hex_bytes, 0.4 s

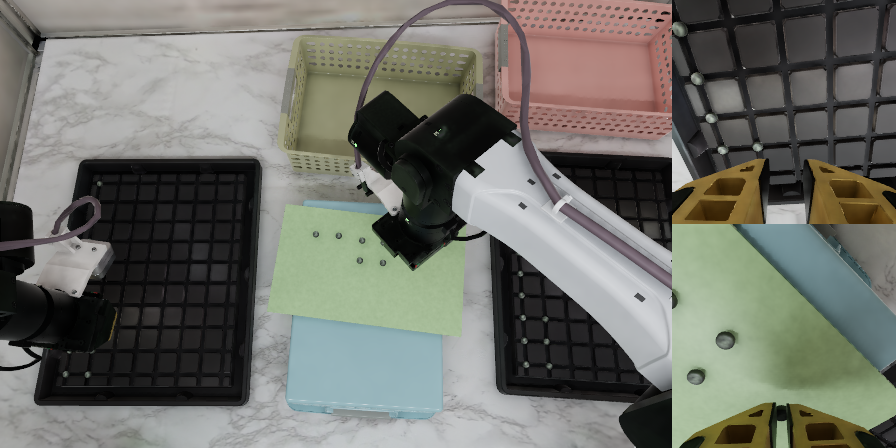R 96 583 164, 4 100 -6, 79 0 62, 7. L -324 611 68, -1 100 3, 99 1 -14, 18. Camera 694, -1 95 32, 100 1 0

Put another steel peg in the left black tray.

6B391C7947F7819920F8C90E9BD7077F57F88D9CF0
